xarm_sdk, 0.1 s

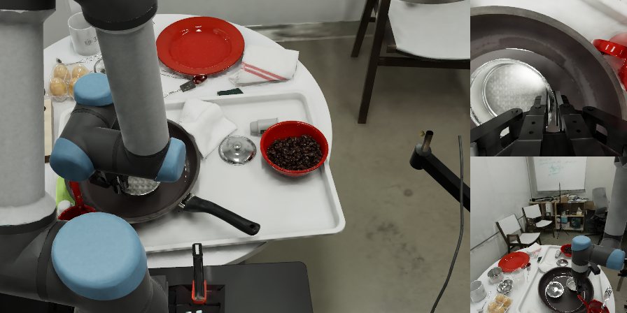R 353 48 85, 0 0 -100, -52 85 0, 7. Camera -393 -163 1084, 63 -3 -77, -5 -100 0
arm.set_servo_cartesian([353.2, 48.3, 85.5, 179.9, -0.1, -148.6])
arm.set_gripper_position(69)

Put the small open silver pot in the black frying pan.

arm.set_servo_cartesian([354.1, 47.2, 62.5, 179.9, 0.1, -148.7])
arm.set_gripper_position(0)
